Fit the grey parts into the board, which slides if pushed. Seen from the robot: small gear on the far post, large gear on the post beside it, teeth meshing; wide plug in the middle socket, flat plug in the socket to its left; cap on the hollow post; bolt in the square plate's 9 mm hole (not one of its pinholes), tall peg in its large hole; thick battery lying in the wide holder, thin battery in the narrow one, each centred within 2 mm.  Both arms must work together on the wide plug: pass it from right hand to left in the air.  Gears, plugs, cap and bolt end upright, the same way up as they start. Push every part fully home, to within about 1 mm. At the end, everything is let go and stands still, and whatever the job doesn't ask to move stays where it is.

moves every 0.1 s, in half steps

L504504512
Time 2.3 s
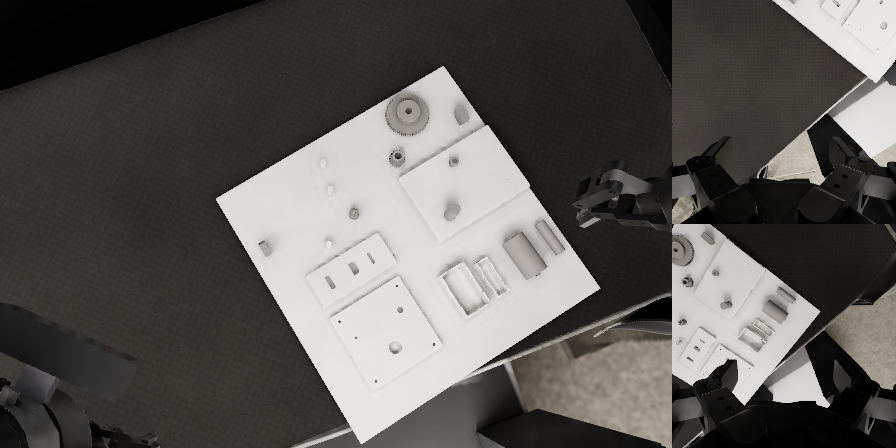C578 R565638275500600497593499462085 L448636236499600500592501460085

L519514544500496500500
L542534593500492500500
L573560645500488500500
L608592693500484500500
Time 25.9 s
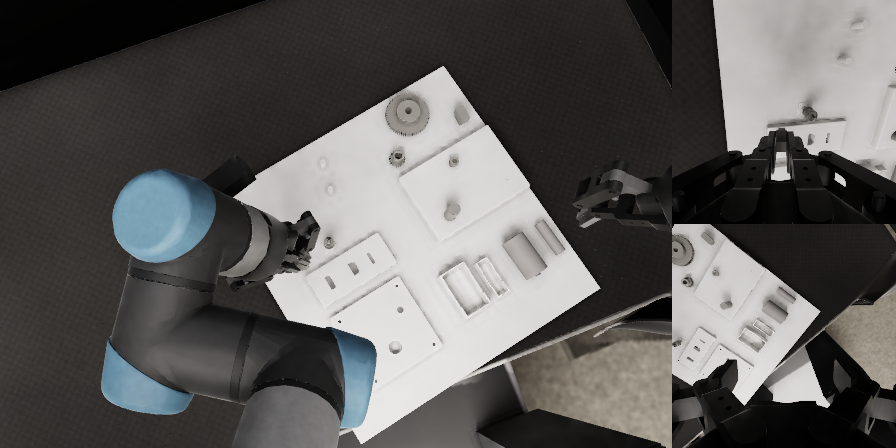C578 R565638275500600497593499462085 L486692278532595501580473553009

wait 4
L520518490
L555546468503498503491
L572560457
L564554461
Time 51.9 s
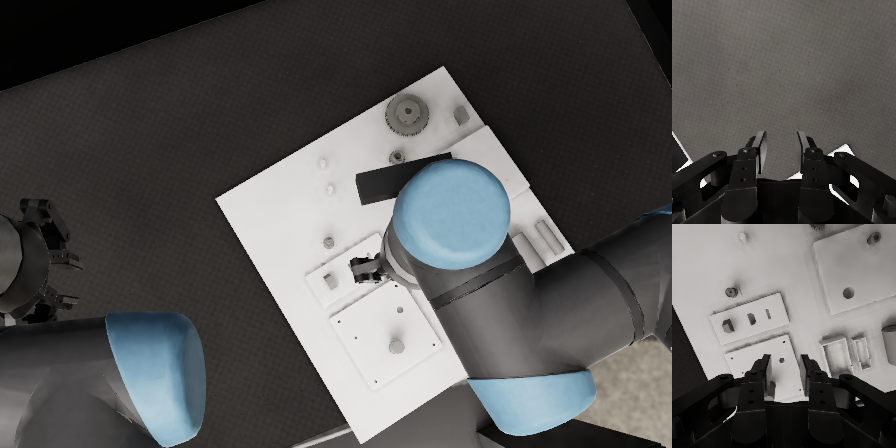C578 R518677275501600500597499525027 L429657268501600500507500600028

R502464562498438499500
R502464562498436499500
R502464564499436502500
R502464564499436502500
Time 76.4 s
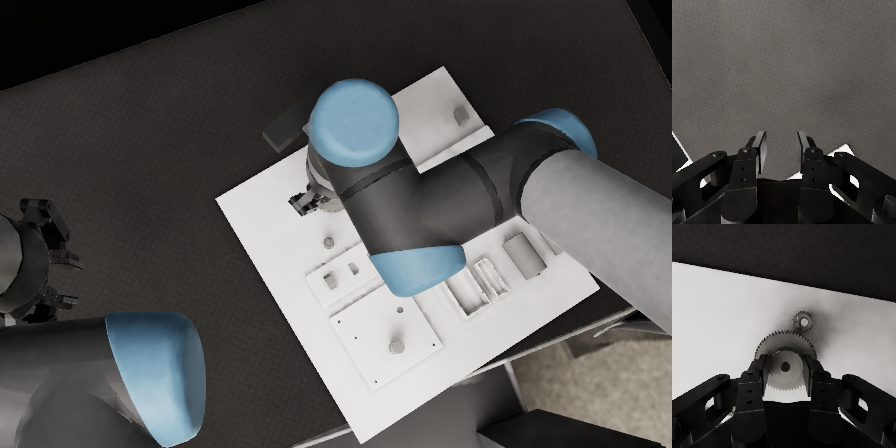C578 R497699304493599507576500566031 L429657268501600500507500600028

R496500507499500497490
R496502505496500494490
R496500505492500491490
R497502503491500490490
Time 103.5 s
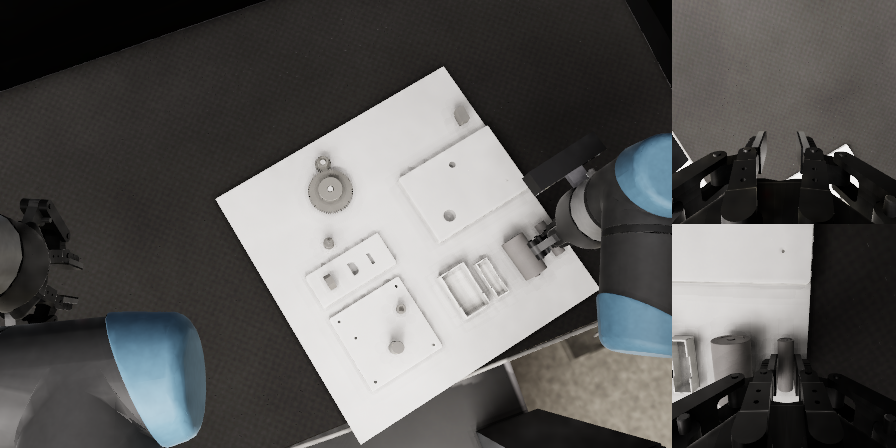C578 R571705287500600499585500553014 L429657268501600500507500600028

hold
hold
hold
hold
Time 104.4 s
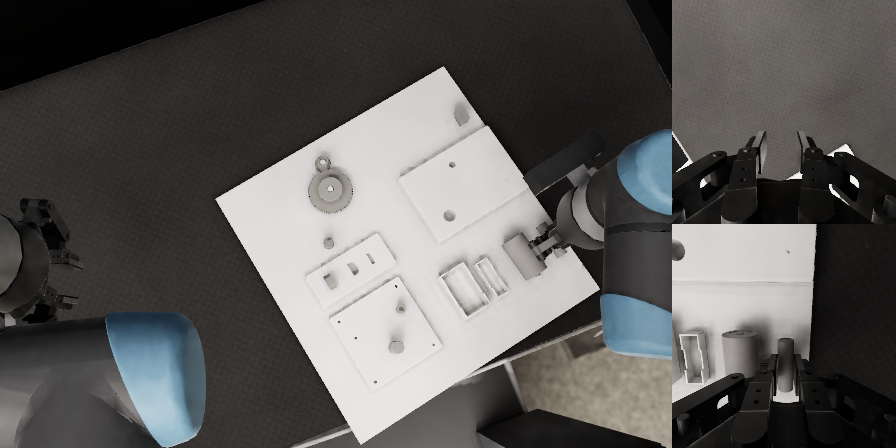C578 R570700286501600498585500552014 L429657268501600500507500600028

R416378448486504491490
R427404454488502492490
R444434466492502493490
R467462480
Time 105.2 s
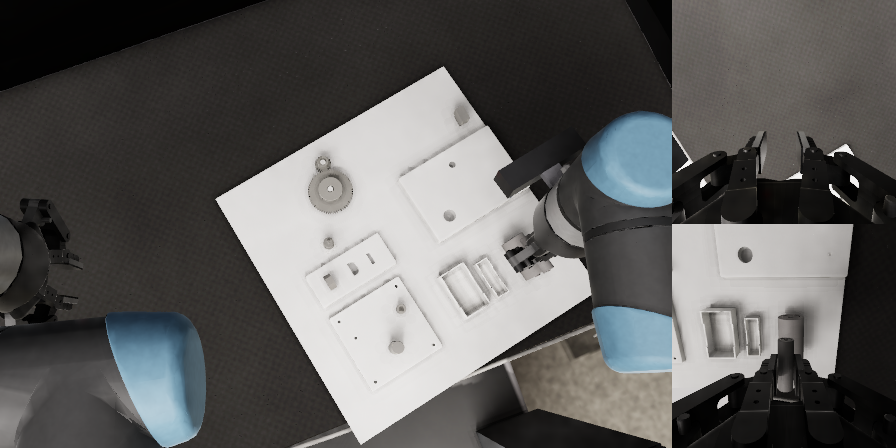C578 R560687279505600491586500551014 L429657268501600500507500600028

hold
hold
hold
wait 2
R482530492
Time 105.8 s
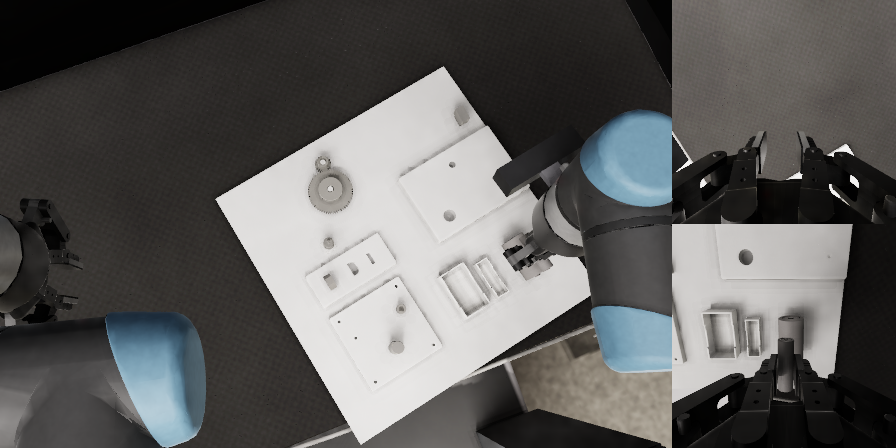C578 R560686280505600492586500551014 L429657268501600500507500600028

R446582467
R428608452498500499490
R435596455
R453570463
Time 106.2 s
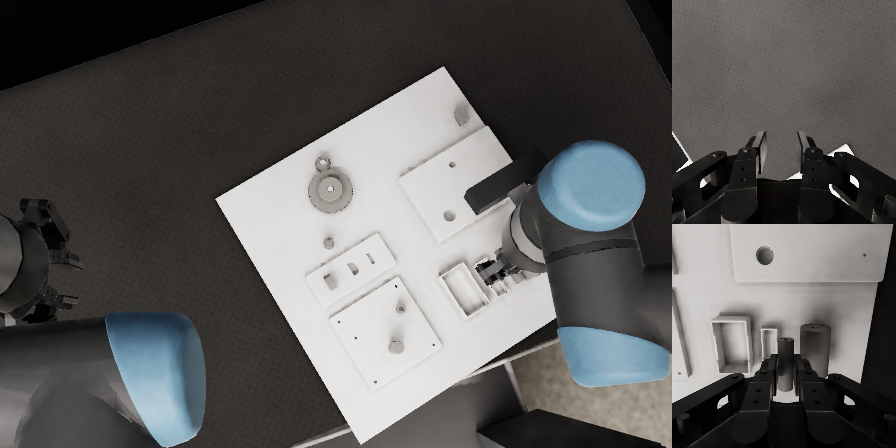C578 R553696276506600492586499551014 L429657268501600500507500600028

R473542474
R486522485
R495512490
R499502496
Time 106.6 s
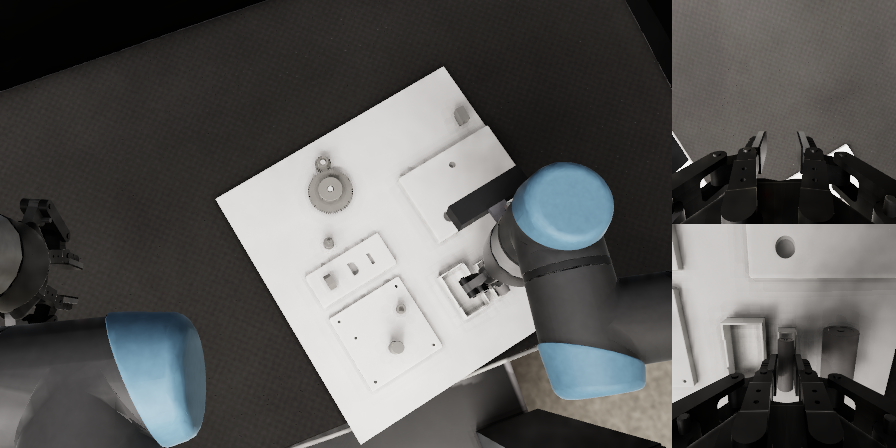C578 R550700274506599491586500551014 L429657268501600500507500600028

R504496501
R505494504
R505492504
R504492506
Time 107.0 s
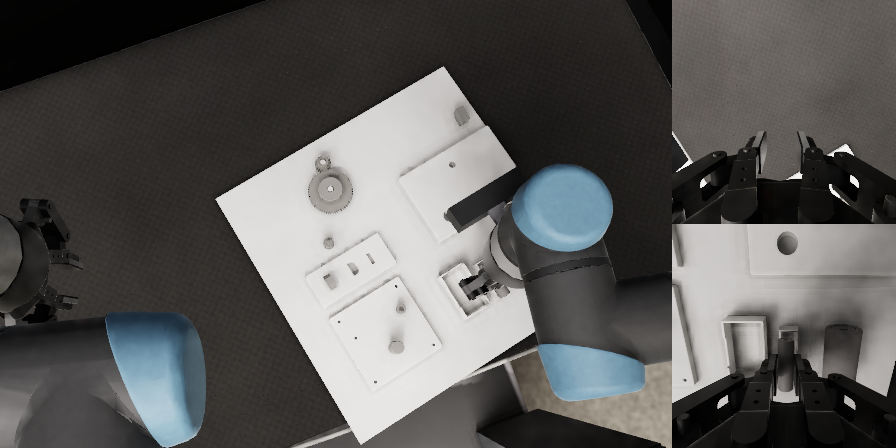C578 R550701273506599491586500551014 L429657268501600500507500600028

R503492505
R503494505
R501496504
hold
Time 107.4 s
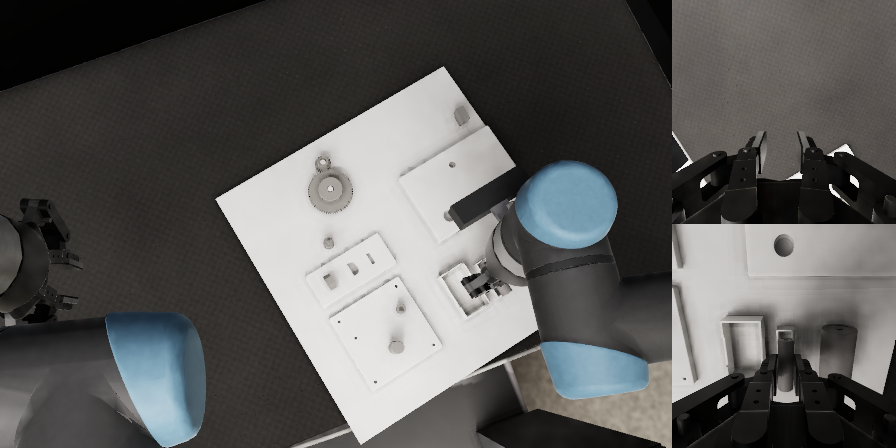C578 R551700274506599491586500551014 L429657268501600500507500600028

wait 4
R498506499
R500508500
R501510498
R501512498
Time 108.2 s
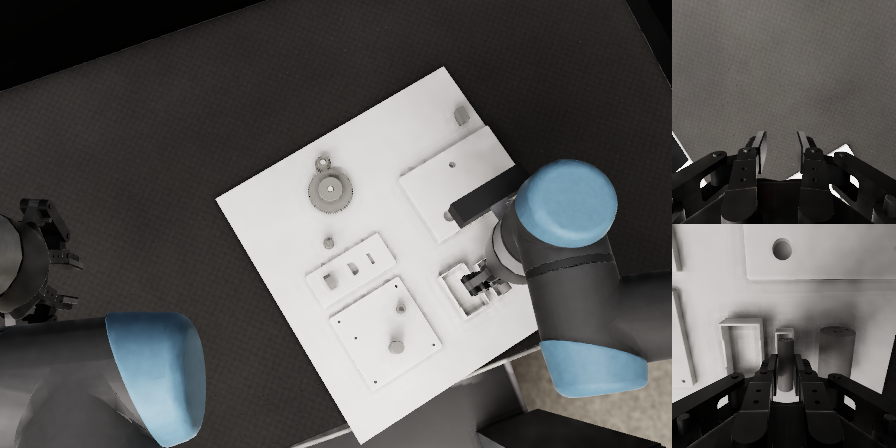C578 R551700274505600492586500551014 L429657268501600500507500600028

R499512496
R499512496
R499512496
R499512496
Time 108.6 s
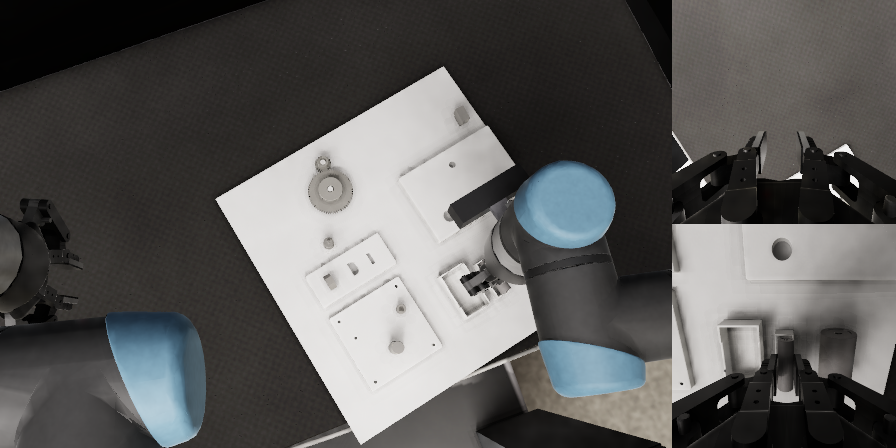C578 R551701274505600492586500551014 L429657268501600500507500600028

R499512496
R499512497
R499510497
R498508499
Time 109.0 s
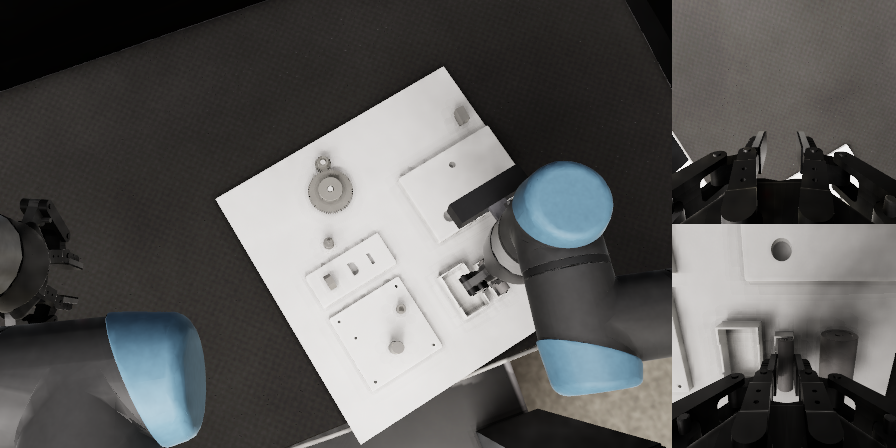C578 R550702275505600492586500551014 L429657268501600500507500600028

R499506497505500504490
R499506497509500505490
R499504496512498508490
R499504496516498510490
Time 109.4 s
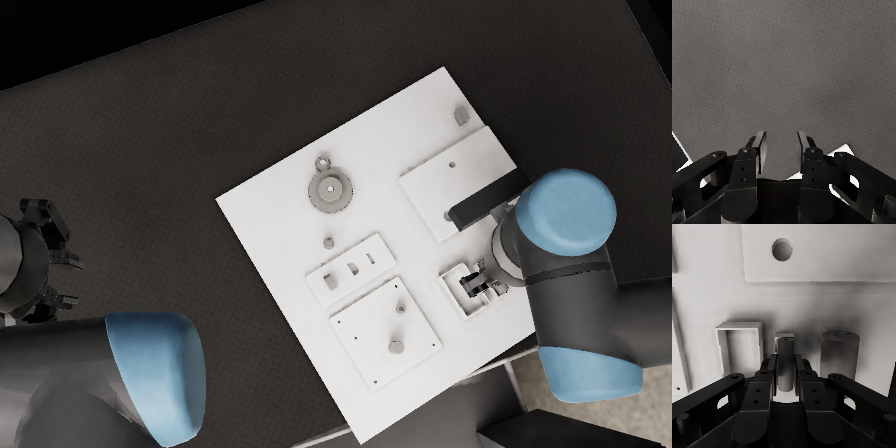C578 R550702275504600495586500551014 L429657268501600500507500600028

R499502496512500508490
R499502497509500505490
R501502498505500504490
hold
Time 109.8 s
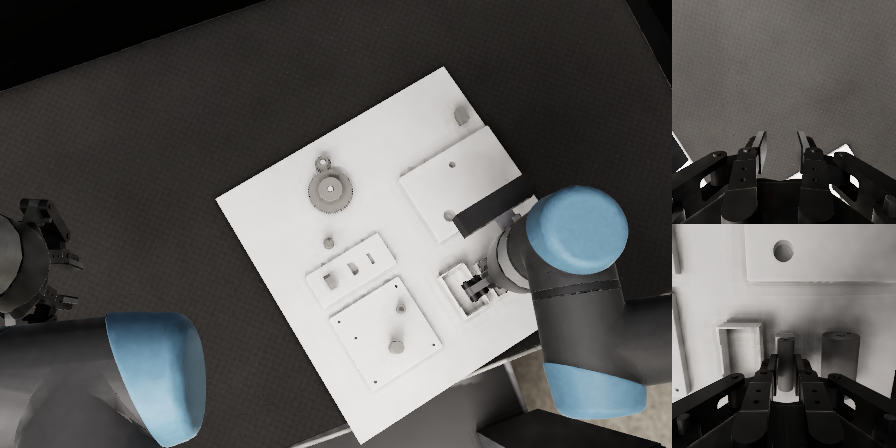C578 R550702274501600499586500551014 L429657268501600500507500600028

hold
hold
hold
hold
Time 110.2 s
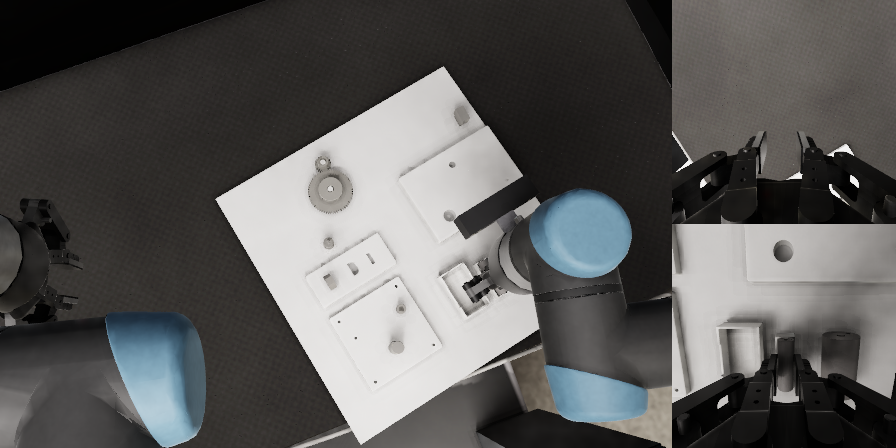C578 R550703274500600499586500551014 L429657268501600500507500600028

hold
hold
R501500498500500500514
R501500498500500500510
R501498498500500500510
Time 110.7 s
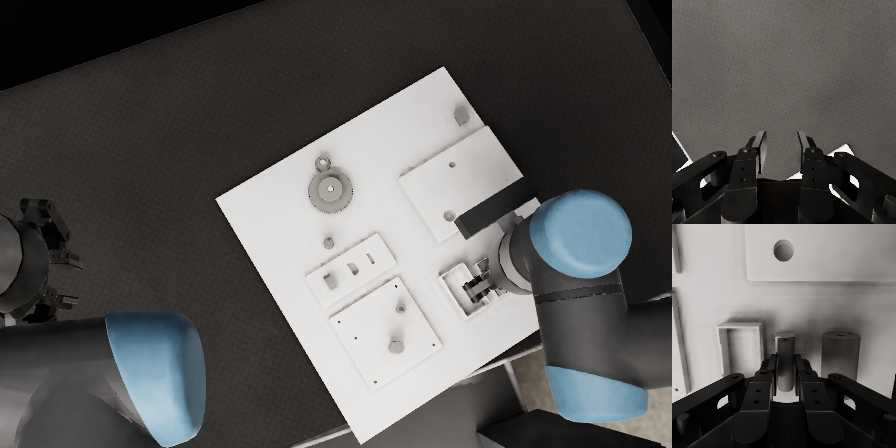C578 R550703274500600499586500551017 L429657268501600500507500600028

R500498500500500500510
R500490500
R500484500
R508466507500498500522
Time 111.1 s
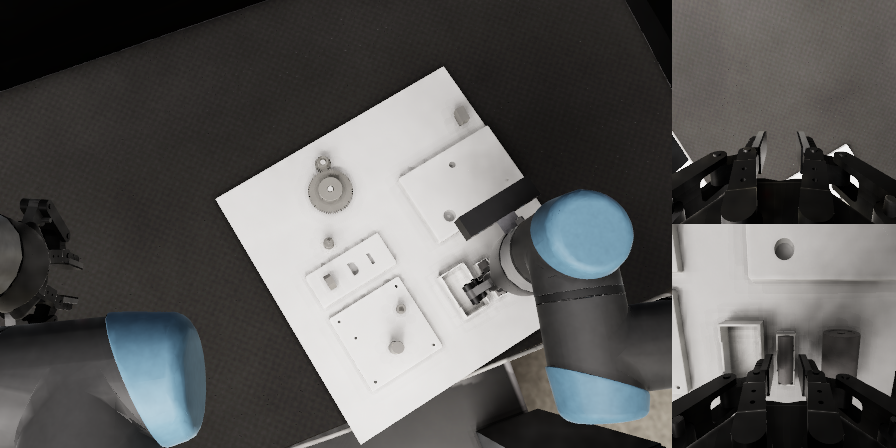C578 R551702274500600499586500551023 L429657268501600500507500600028

R517450512500498500522
R532444524502496501522
R545440530502496501522
R538454526502498501508
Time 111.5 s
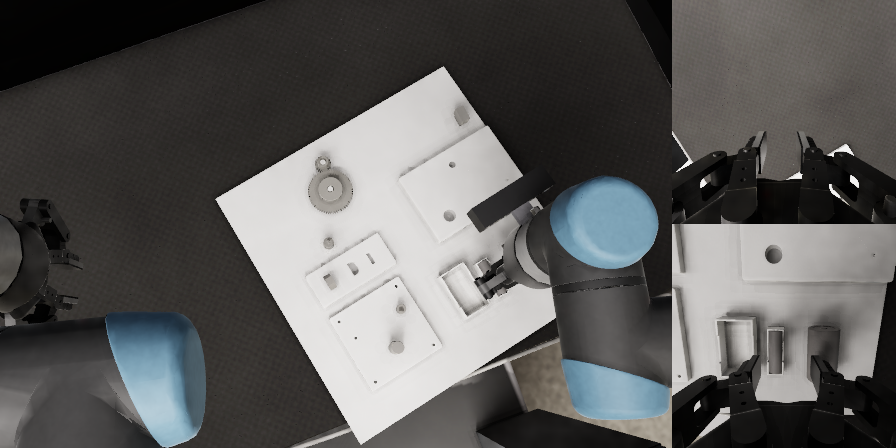C578 R554696276500600499585500553045 L429657268501600500507500600028

R527468520
R516480514
R508490509
R504494508
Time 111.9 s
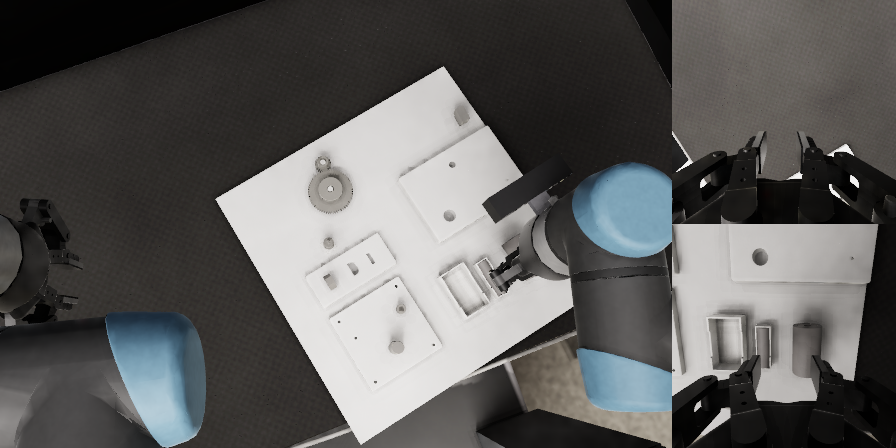C578 R556693277500600500585500553045 L429657268501600500507500600028

R501496504
hold
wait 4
R509508505
R528520518
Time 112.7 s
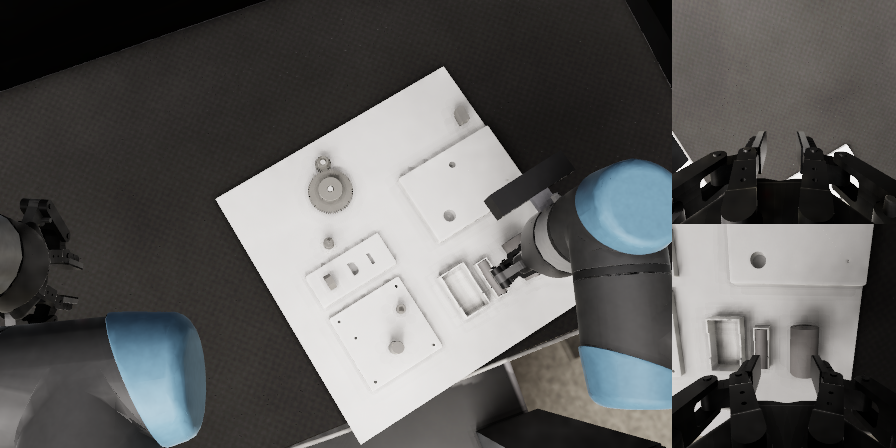C578 R557693278500600500585500553045 L429657268501600500507500600028

R539526522
R536524519
R525520513
R515514505
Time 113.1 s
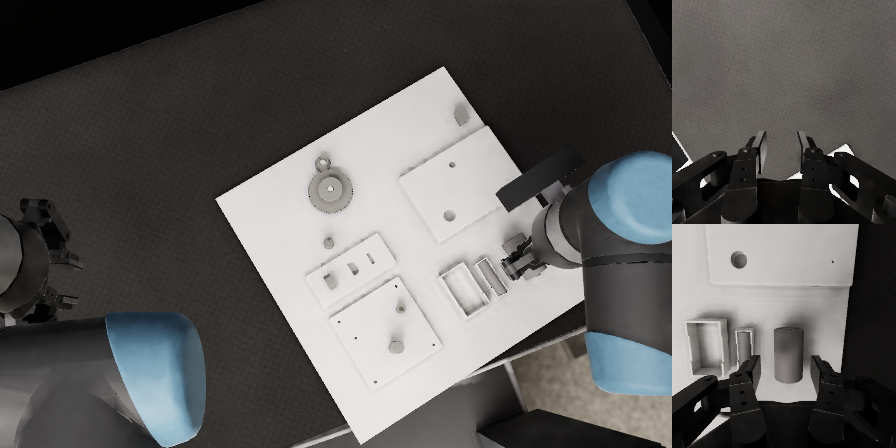C578 R561695281500600500585500553045 L429657268501600500507500600028

R508510501
R504506499
R503506497
R503504497
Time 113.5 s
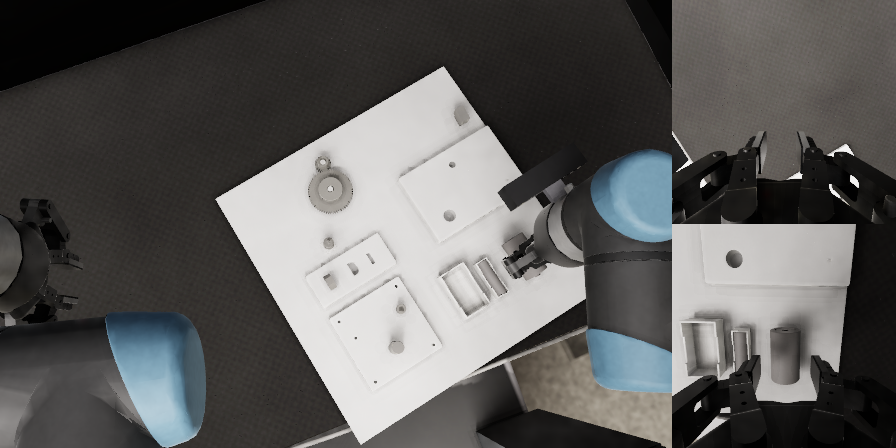C578 R561695281500600500585500553045 L429657268501600500507500600028

R501504496
hold
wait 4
R499514502
R499542502
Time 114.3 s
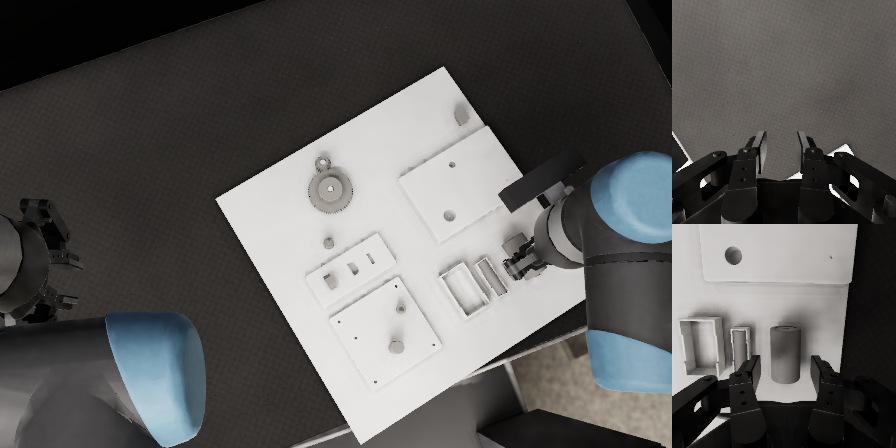C578 R561696281500600500585500553045 L429657268501600500507500600028

R500556500
R500550500
R501536498
R500520500
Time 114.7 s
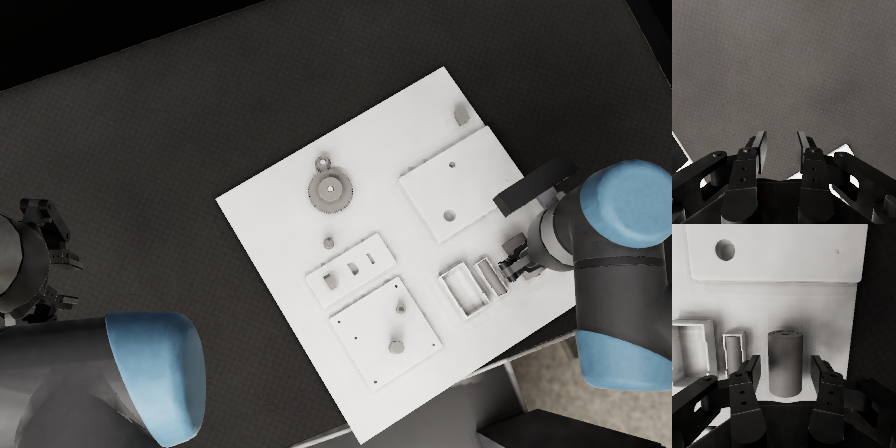C578 R561702281500600500585500553045 L429657268501600500507500600028

R500510500
R500504500
hold
hold
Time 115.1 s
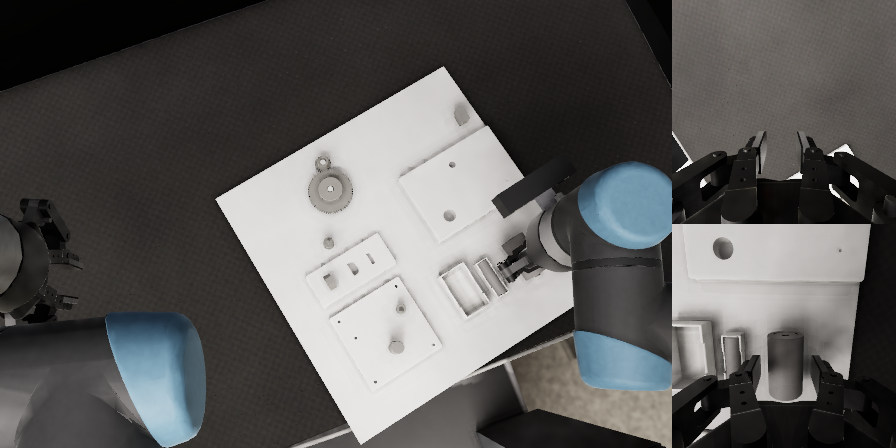C578 R561703281500600500585500553045 L429657268501600500507500600028

hold
hold
R500500500500500500460
R500500500500500500460
R500500500500500500460
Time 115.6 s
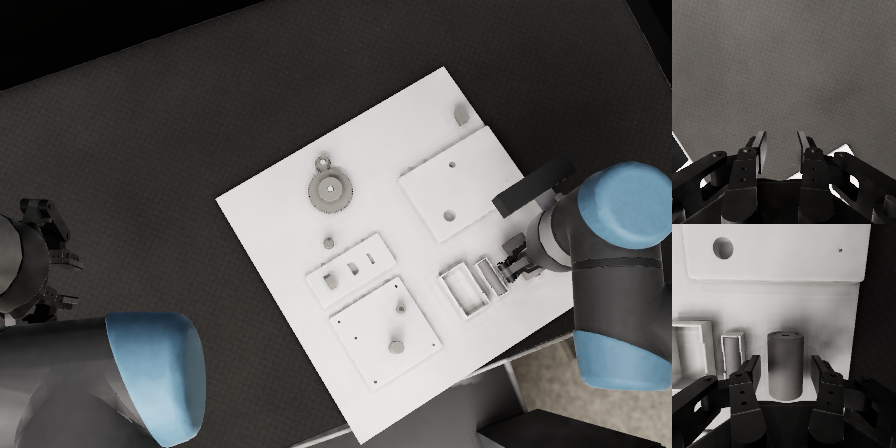C578 R561703281500600500585500553038 L429657268501600500507500600028

hold
R500500500500500500469
R501496498500500500470
R501496498500500500470
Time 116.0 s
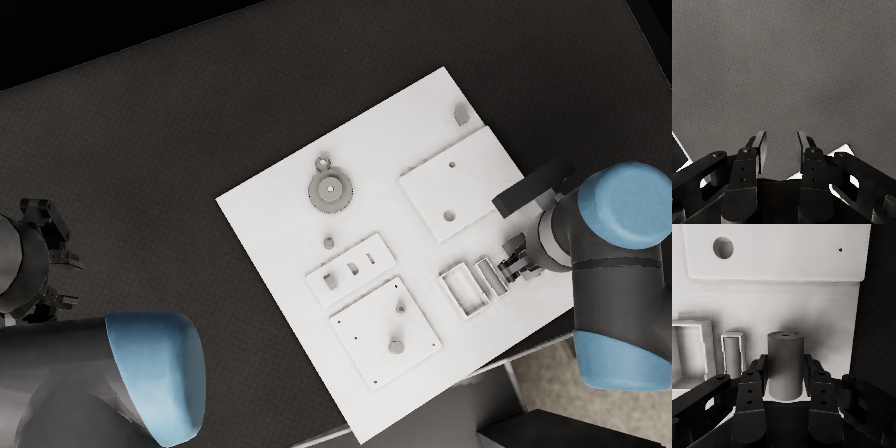C578 R561703281500600500585500553031 L429657268501600500507500600028

hold
hold
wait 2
R500494500
R500488500
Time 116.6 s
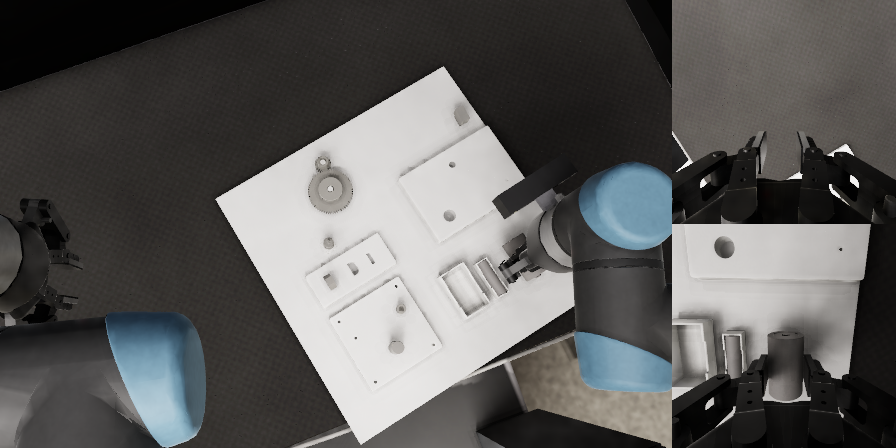C578 R561703280500600500585500553031 L429657268501600500507500600028

R480464491497500497490
R460440480491502495490
R436424470488502492490
R417416459486504491490
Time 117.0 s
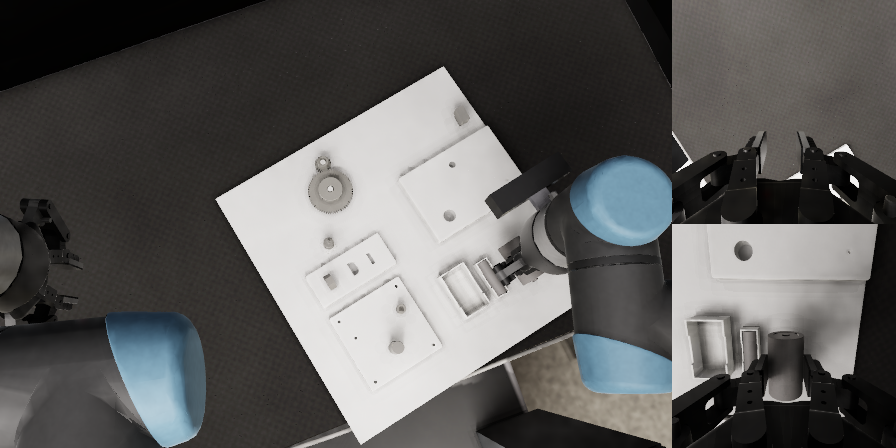C578 R558697278502600497585500552031 L429657268501600500507500600028

R431434466488504492490
R450454474493502496490
R469472485
R483484494
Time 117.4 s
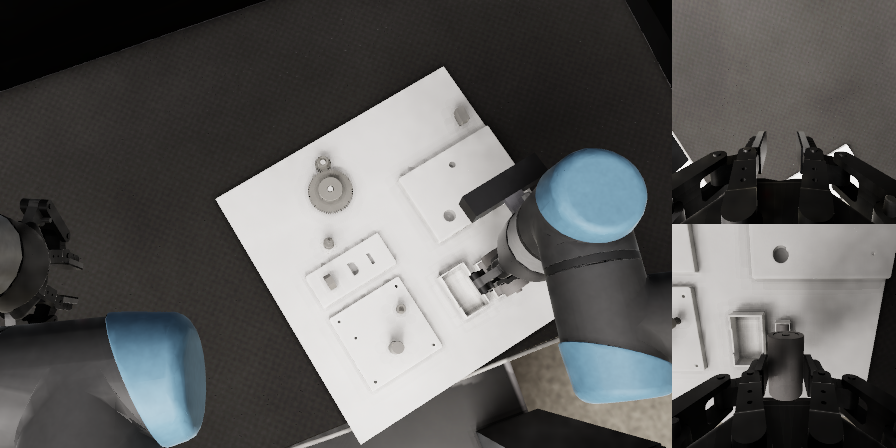C578 R551691274504600492586500551031 L429657268501600500507500600028

R492492499
R495494503
R497496503
hold
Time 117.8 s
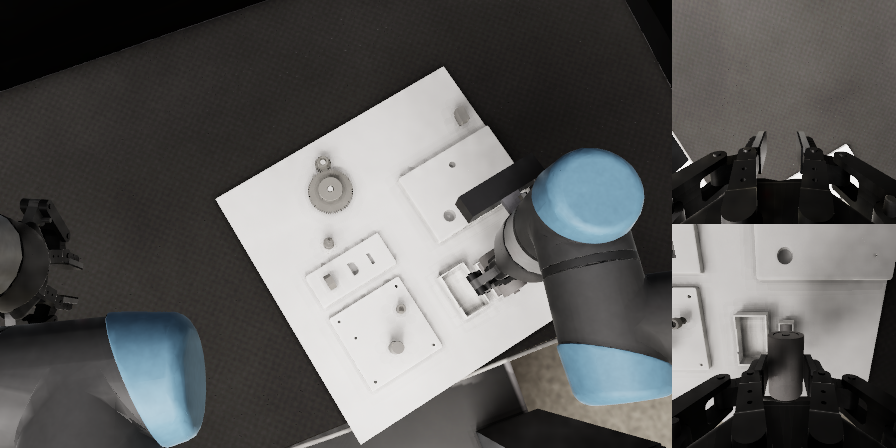C578 R550690274504600492586500551031 L429657268501600500507500600028

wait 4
R482514492
R445536475499500497490
R426548462
R434544465
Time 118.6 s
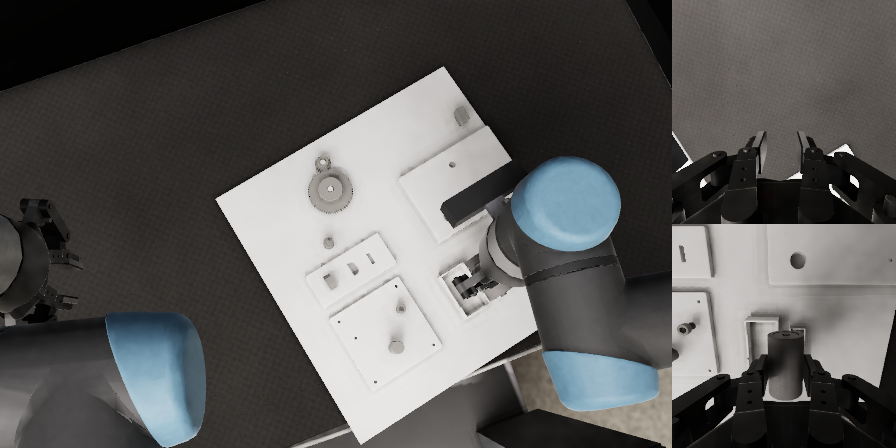C578 R545692273505600493586500551031 L429657268501600500507500600028

R453534471
R475522481
R487514487
R494508492
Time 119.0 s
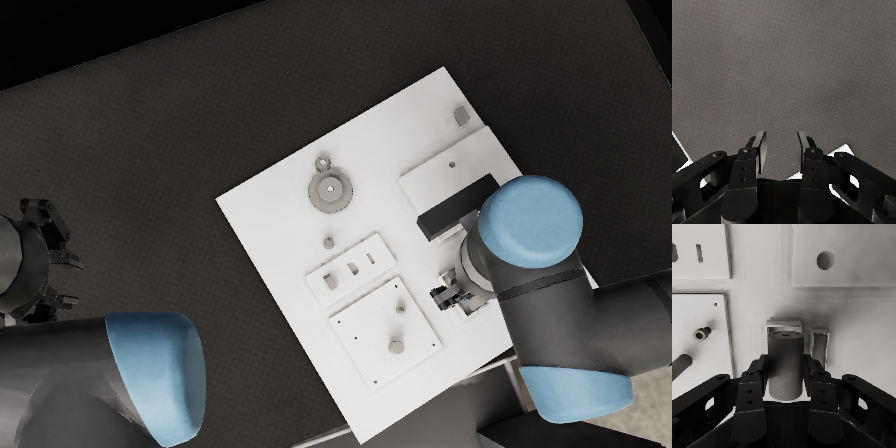C578 R541695270505600493586499551031 L429657268501600500507500600028

R497506495
R501504498
hold
hold
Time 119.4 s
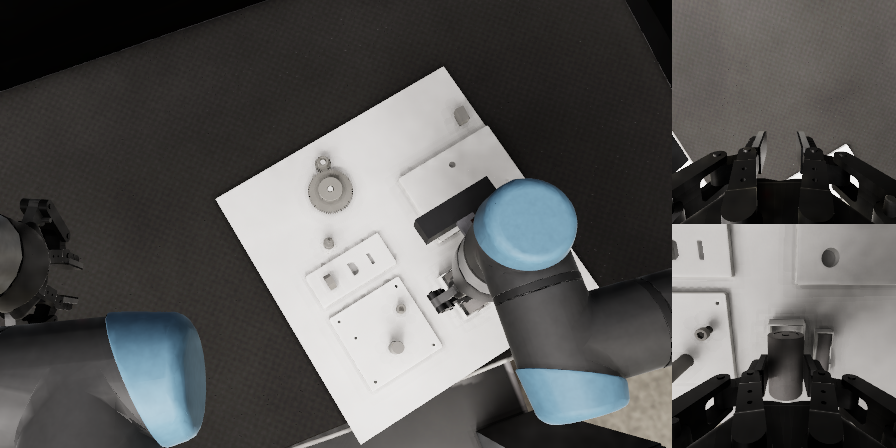C578 R541696270505600492586499551031 L429657268501600500507500600028

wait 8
R500502500
R500508500
R500510500
R500514500
R500516500
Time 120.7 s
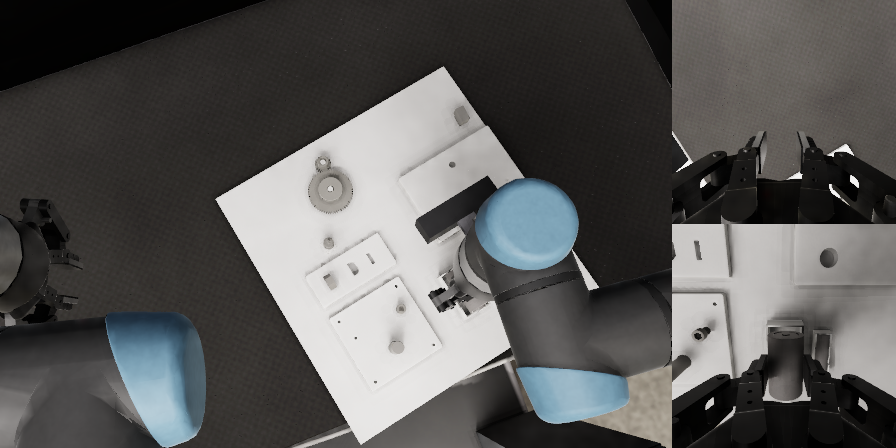C578 R541697270505600492586499551031 L429657268501600500507500600028

R501516498
R498514499
R497512501
R497512503
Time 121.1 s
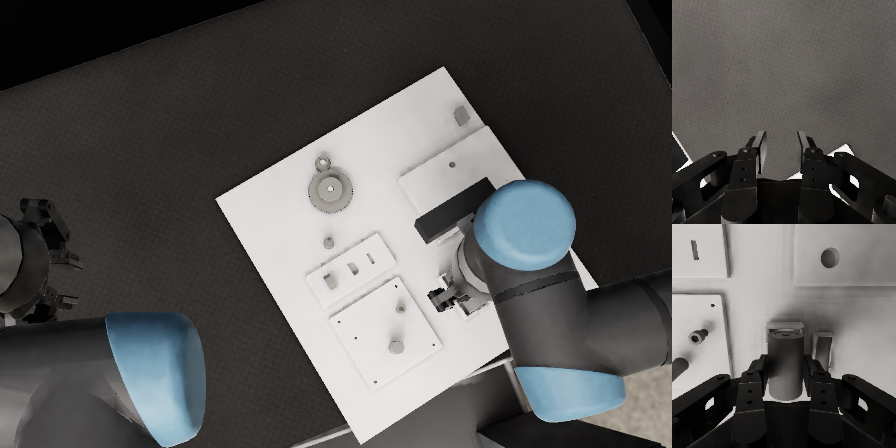C578 R541698270505600492586499551031 L429657268501600500507500600028

R497510503
R497508501501500503490
R498508499505500504490
R498508499507500504490
